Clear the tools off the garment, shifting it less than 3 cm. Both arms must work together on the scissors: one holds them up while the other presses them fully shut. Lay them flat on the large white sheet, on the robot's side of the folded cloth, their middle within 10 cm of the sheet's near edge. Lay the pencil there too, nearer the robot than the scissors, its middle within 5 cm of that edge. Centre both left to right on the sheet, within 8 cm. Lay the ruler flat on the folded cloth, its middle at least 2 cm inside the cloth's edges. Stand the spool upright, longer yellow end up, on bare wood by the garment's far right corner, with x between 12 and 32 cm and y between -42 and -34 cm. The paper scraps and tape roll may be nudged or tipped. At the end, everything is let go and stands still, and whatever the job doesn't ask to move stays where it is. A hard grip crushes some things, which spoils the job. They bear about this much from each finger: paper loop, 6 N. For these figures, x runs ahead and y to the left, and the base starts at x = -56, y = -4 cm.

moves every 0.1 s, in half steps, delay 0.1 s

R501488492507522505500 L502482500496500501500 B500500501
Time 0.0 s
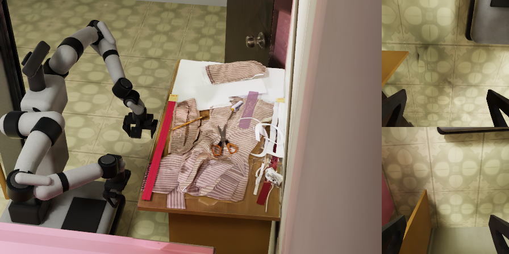C540 R443912641497600498518503598089e376845593 L456922738499600502401499511089e411833797

R502474484511544508500 L506464499494502501500
R504468471512554510500 L509454503492502501500
R505464469511552508500 L507452505492502501500
R504466471512552510460 L509452507494500499461e473448498
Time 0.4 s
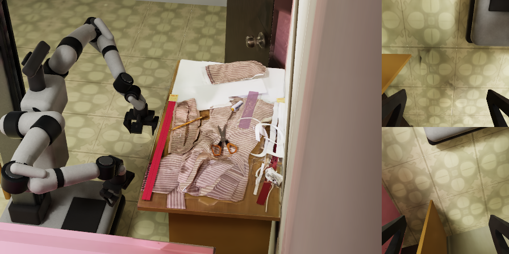C540 R443908639492599508546496589089e373836593 L458916737499600498401499512089e409830798

R502468473512552510460 L505454505494500501461e475448494
R504468475514552510460 L517448504493502497476
R504466473512552510468 L519446503493502495500
R506466473512554510483 L509452507492500499500
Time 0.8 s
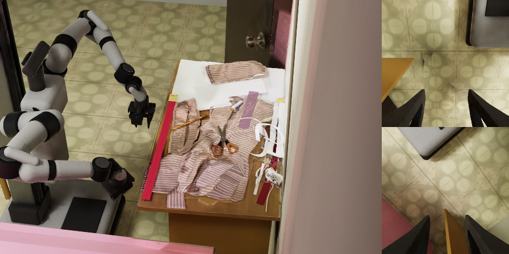C540 R443902634489597521576494565031e370823595 L459907737499600492401500514047e404822798

R504466475513554508500 L507454505492500501500
R506466473513554508500 L509452505494500501500
R506466473512552510500e474470516 L507452503492502501500e473466492
R508466474511552508500e474476514 L507452505492502501500e471466492
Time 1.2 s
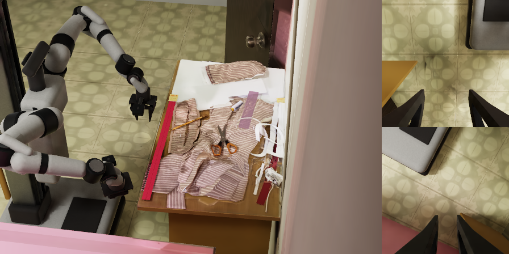C540 R444897629492593535595497530019e366815599 L460899737498599487401500514048e400818798

R509462480513552506500 L515446504493500497500
R508470489507530503500 L510464497
R504488489500510500500 L501488504
L496498503
